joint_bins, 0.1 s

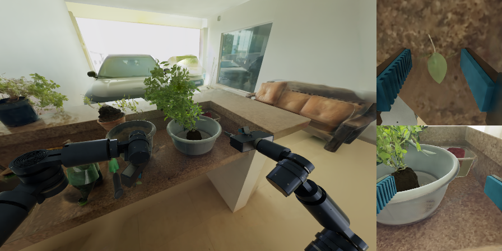R joints 138 -83 48 106 0 -71 -145, 669 -241 237, 92 28 -26, 29 -96 1, 80. L joints -1 83 7 -75 -83 96 -143, 539 268 23, 7 25 -97, 96 -27 0, 43. Torso joints 527. Base. Camera 144 0 589, 86 -1 -51, -1 -100 0

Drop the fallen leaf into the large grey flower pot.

128 128 128 128 128 128 128 223 128 128 128 128 128 128 128 117 128 128 128 128
